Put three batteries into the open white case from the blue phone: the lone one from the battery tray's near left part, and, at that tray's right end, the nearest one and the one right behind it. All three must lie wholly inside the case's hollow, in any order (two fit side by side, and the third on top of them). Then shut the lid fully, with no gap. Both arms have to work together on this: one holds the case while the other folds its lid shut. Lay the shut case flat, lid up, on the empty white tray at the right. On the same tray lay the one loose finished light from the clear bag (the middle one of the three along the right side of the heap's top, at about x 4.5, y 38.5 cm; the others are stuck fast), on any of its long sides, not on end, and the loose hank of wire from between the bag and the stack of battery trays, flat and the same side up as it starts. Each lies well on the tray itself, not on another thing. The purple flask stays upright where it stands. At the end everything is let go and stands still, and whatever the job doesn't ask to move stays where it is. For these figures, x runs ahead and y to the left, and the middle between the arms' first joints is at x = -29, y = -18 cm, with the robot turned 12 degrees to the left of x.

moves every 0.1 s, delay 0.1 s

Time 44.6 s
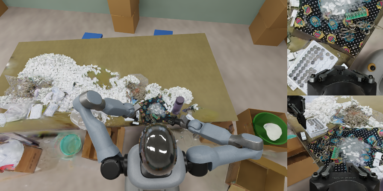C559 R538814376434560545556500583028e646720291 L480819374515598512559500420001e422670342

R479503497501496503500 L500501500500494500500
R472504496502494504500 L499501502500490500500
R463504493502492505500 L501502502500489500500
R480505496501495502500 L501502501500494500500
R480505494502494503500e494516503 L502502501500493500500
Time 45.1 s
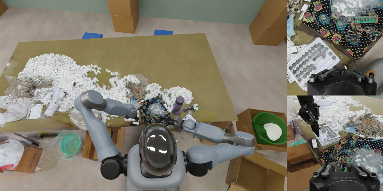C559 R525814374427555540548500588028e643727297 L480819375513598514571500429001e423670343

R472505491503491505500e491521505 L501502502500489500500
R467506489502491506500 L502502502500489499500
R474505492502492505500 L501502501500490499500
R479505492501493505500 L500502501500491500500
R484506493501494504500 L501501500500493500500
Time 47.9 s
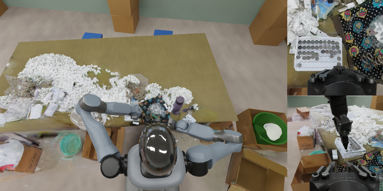C559 R503817367412540524527500596028e635740304 L481822380501598521600500496001e417686345

L500503499
L501503500
L500503501e493515498
L500503501e490518497
L500504499
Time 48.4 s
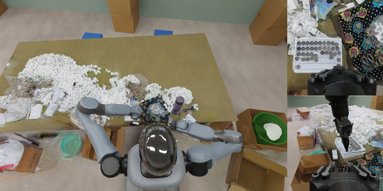C559 R503817367412540524527500596028e635740304 L481823381501598521600500496001e412694344

L500500500
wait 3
L500501500
hold
L497501500
L495501500e489511494
L493501500e487513493
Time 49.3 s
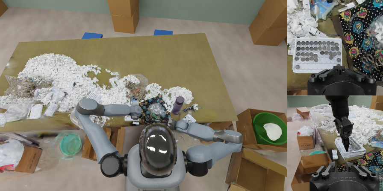C559 R503817367412540524527500596028e635740304 L481823381501598521600500496001e410696343

L494502498
L496502498
L499499498
L501495497e495506497
L501496497500500500515e495507497
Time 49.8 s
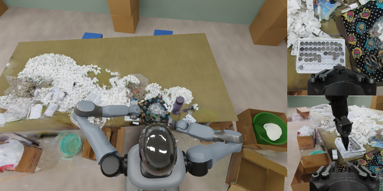C559 R503817367412540524527500596028e635740304 L479823381501598521600500496001e407699341

L502499498500500500515
L501500499500501500510
hold
hold
hold
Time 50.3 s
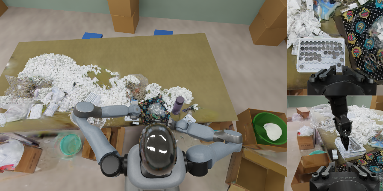C559 R503817367412540524527500596028e635740304 L479822380501598521600500496015e406700340

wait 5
L501502501500499500500
L501503501
L501504500
L501504500
L501504500e498512498
L500504500e497513498
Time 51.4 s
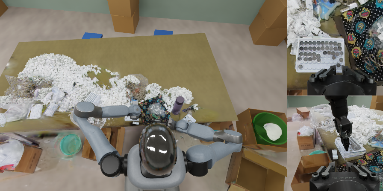C559 R503817367412540524527500596028e635740304 L480823381501598521600500496015e406701340

L499505499
L499504500
L500500500
hold
hold
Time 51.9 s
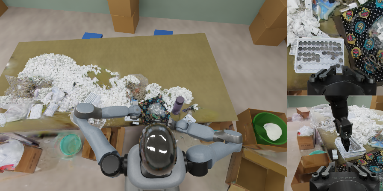C559 R503817367412540524527500596028e635740304 L480824381501598521600500496015e405704340

hold
L500500500500500500495
L500500501500500500495
L500500501500500500495
L500500500500500500495
hold
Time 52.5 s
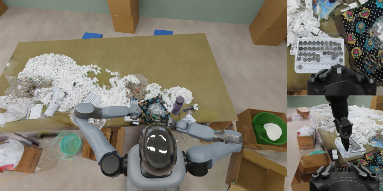C559 R503817367412540524527500596028e635740304 L480824381501598521600500497010e405704340

hold
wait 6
L500495500
L500490499
L501491491
L501495481
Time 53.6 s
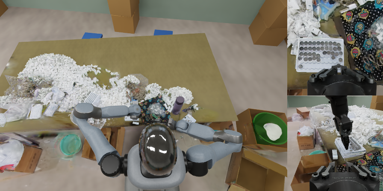C559 R503817367412540524527500596028e635740304 L480822380501598521600500497009e405703339

L501499477e492508494
L500502480e493509495
L501504482
L500502490
L498505494
